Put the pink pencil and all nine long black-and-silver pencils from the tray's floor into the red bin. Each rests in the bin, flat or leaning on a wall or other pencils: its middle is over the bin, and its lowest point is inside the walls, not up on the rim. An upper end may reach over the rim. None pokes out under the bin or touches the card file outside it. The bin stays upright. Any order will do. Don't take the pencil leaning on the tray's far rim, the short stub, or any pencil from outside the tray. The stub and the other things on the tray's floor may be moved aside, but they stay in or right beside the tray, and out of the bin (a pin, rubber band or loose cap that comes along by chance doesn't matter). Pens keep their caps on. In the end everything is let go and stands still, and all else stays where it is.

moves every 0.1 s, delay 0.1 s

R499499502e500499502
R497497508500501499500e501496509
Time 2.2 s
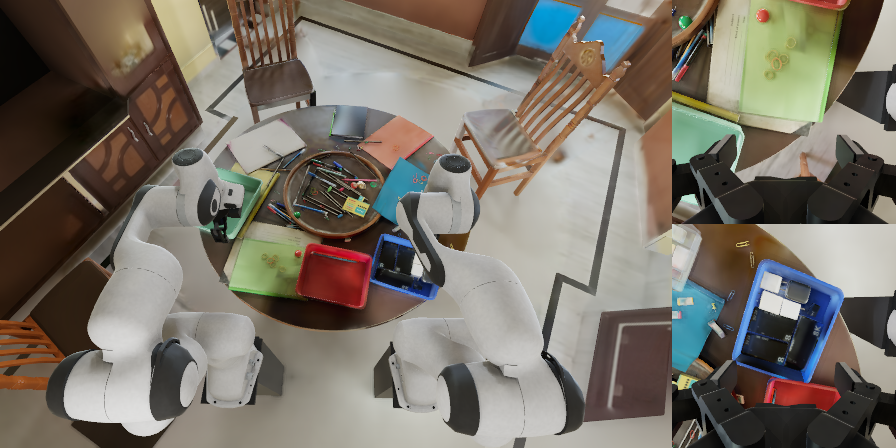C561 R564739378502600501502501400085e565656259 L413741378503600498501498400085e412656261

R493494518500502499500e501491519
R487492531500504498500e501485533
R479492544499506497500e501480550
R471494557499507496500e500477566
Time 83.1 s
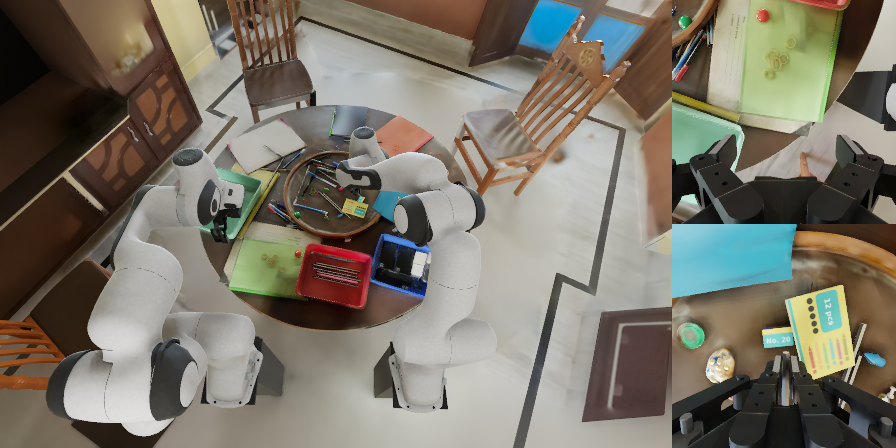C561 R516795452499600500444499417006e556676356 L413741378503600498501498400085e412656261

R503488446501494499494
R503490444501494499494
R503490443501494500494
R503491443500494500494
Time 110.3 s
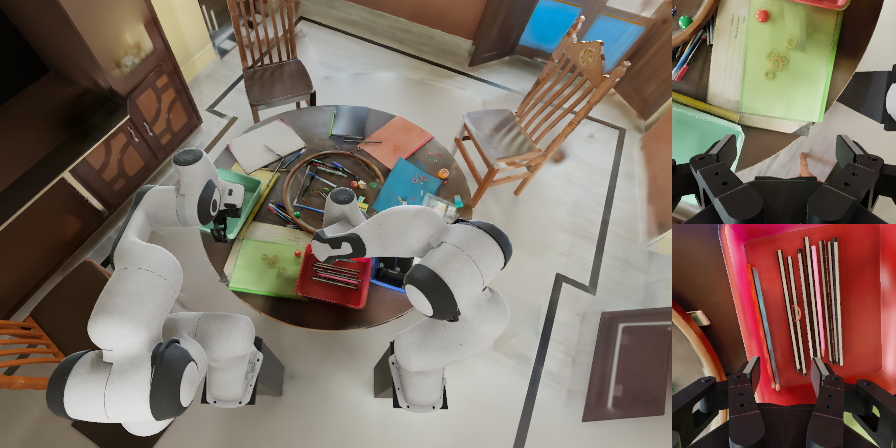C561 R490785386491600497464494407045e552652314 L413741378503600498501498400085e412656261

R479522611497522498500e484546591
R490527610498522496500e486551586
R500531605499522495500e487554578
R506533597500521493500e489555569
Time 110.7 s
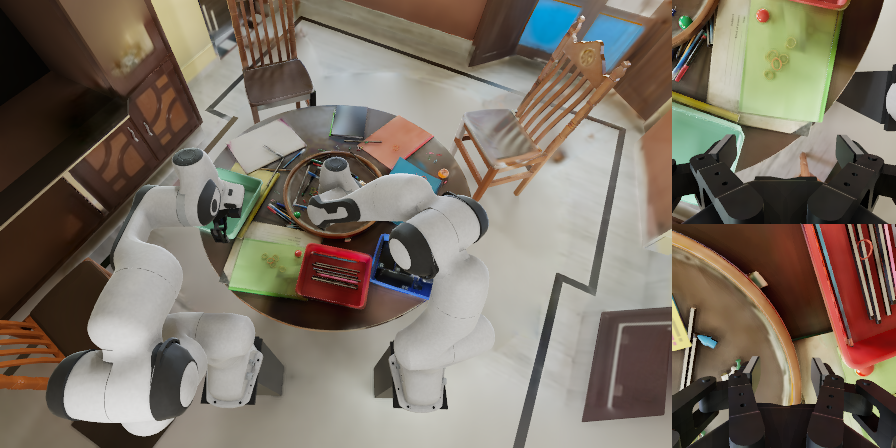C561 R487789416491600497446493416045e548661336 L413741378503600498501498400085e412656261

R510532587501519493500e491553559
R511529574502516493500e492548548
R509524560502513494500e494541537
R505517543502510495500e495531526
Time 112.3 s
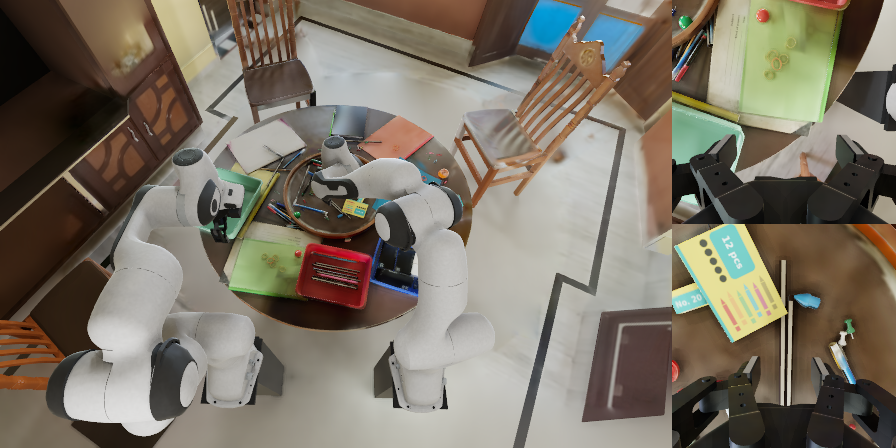C561 R493801447500600500427500431045e545681357 L413741378503600498501498400085e412656261

hold
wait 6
R501503499500500500481
R501507499500500500481
R501510499500500500484
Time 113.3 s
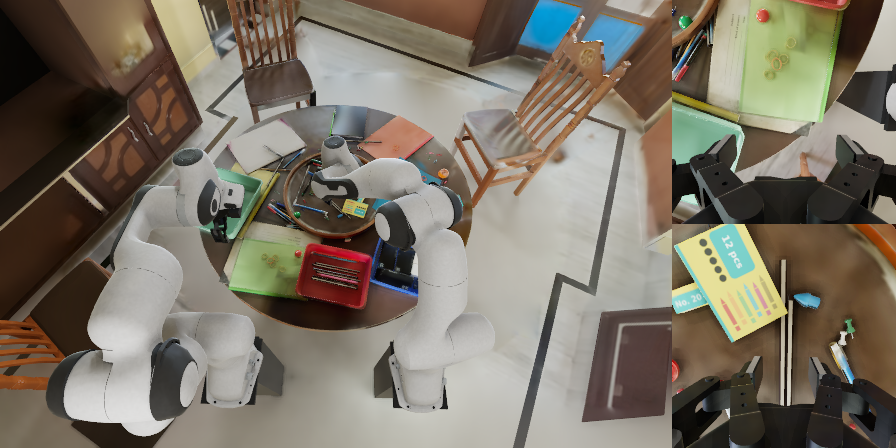C561 R493801447500600500428500431037e545681357 L413741378503600498501498400085e412656261

R501513499500500500493
R501515499
R501516500
R500515501
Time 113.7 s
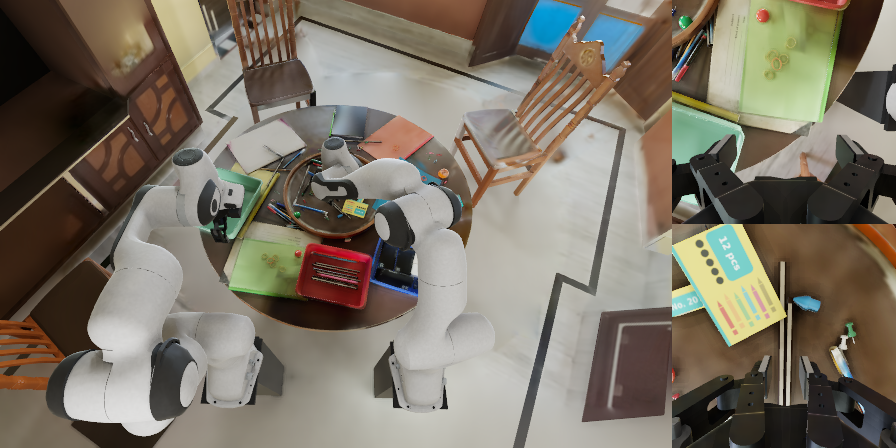C561 R493803447501600499428500431025e545681358 L413741378503600498501498400085e412656261

R500514502
R499513504
R499513505503501501500
R498512506503501502500
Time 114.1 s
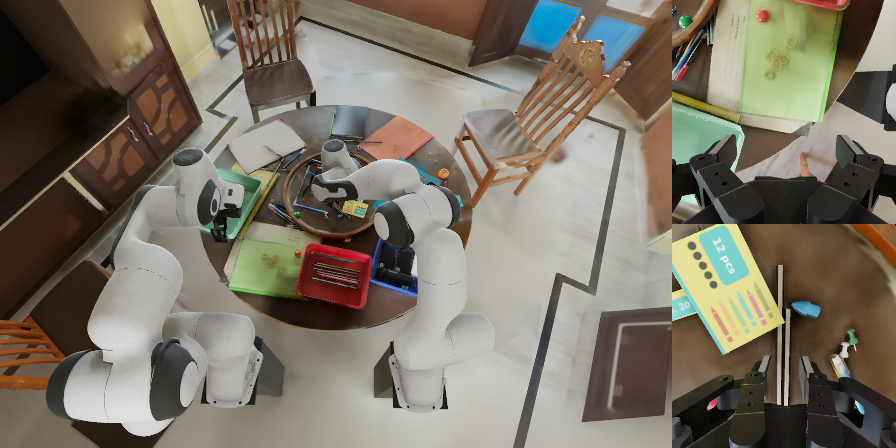C561 R493805446501600498428499431025e545682359 L413741378503600498501498400085e412656261

R498512506503501502500
R499511506503501501500
R499509505503501501500
R499507506503501501500
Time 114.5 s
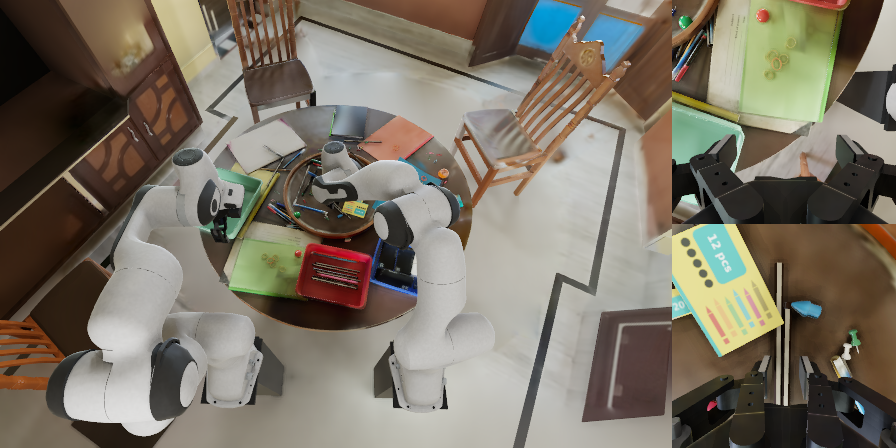C561 R493807446501600498428499431025e545683359 L413741378503600498501498400085e412656261

R499506506503500501500
R499506506503500501500
R499506506503500501500
R500505505502501501475
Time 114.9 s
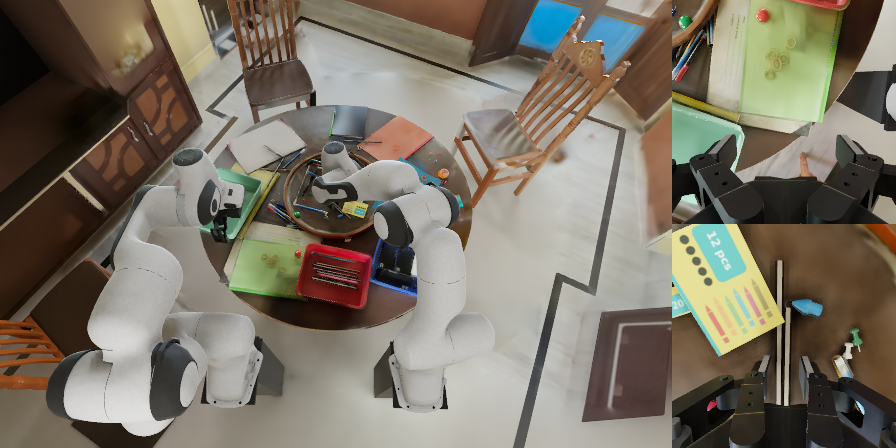C561 R493807446501600499428500431025e545684359 L413741378503600498501498400085e412656261

R500504503501501501475
R500502501501500500478
R499501499500500500487
R499502498500500500488
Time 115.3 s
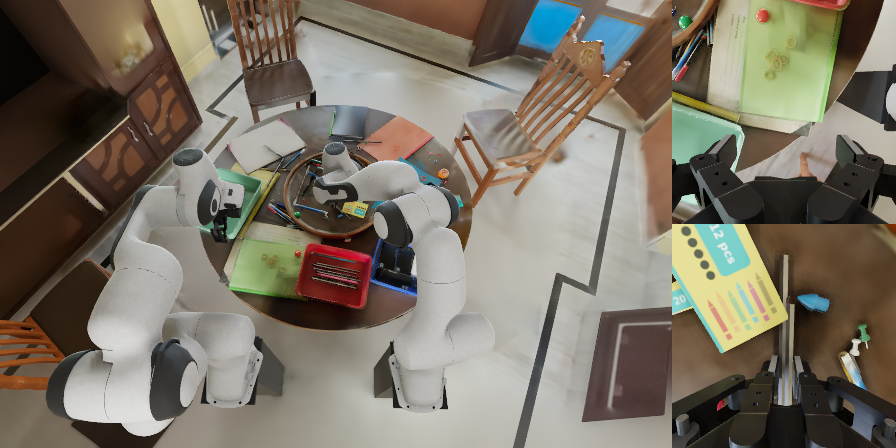C561 R493808447500600500427500431012e545684360 L413741378503600498501498400085e412656261

R499502498500500500488
R499502498500500500488
R500502498
R500502498
R500502498
R500502498
R496500502
R492498506
R488491511
R484483516
R487472514
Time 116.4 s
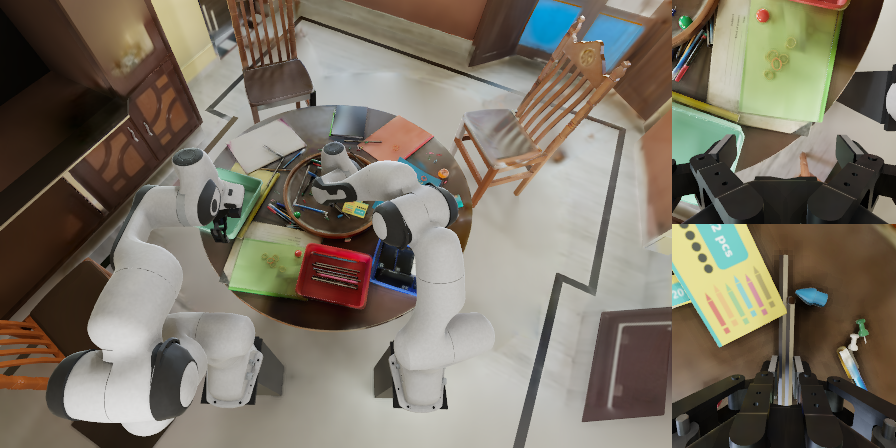C561 R491807449500600501428501431012e544684360 L413741378503600498501498400085e412656261

R492463510
R497469505
R499476500497501499490
R501483496496501499490
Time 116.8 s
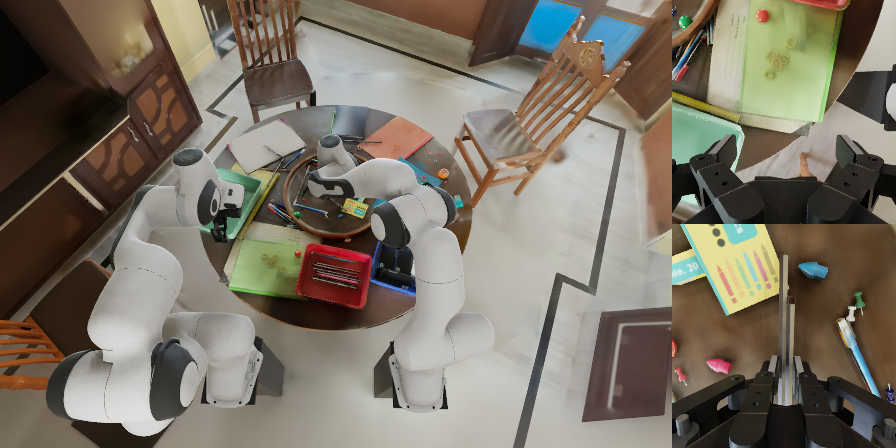C561 R488801453500600503428502431012e543685360 L413741378503600498501498400085e412656261

R500487494496500500490
R500489494496500500490
R500489494497500500490
R499489495497500500490
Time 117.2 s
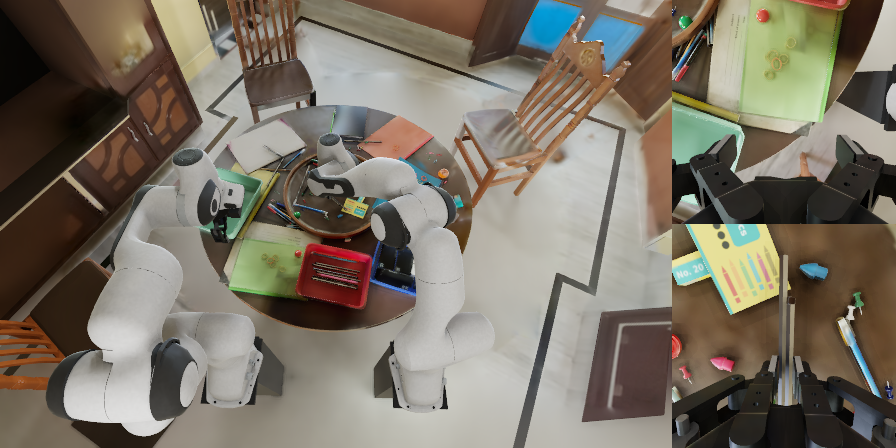C561 R489800453500600502428502431012e543684359 L413741378503600498501498400085e412656261

R499491496
R500494497
R500498499
hold
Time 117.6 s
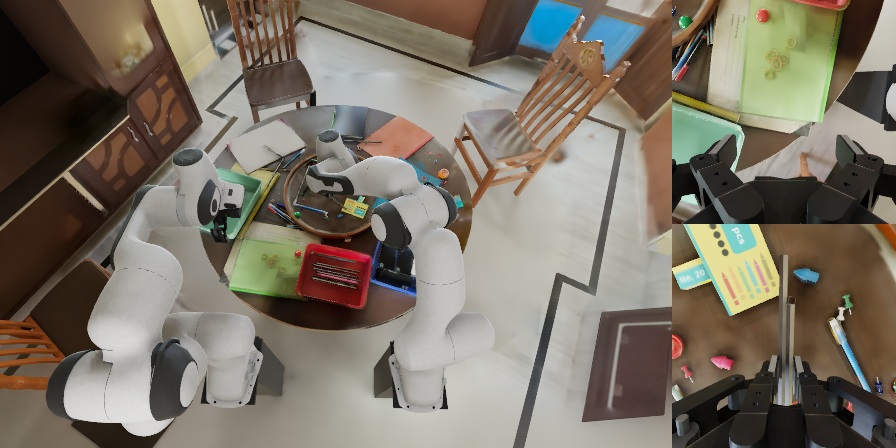C561 R488797452501600501427501432012e543683359 L413741378503600498501498400085e412656261

R501503500
R501503500
R501503500
R501503500
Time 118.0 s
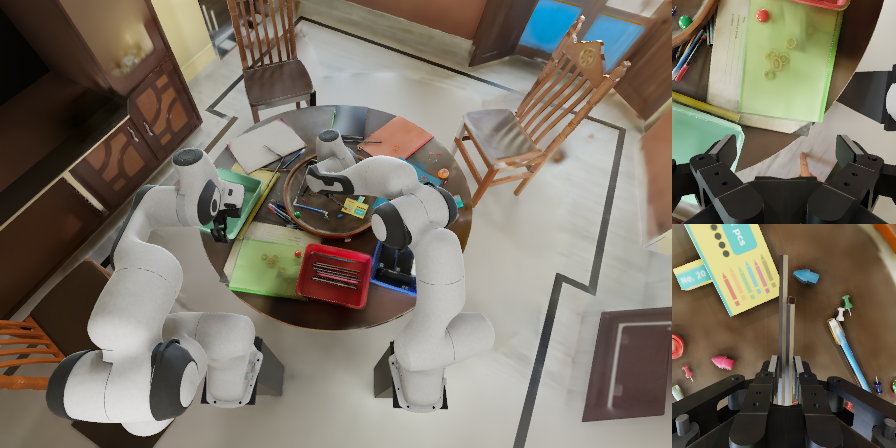C561 R489797452501600500427501431012e543683359 L413741378503600498501498400085e412656261

R500503500
R500503499
R499503499
R499502500
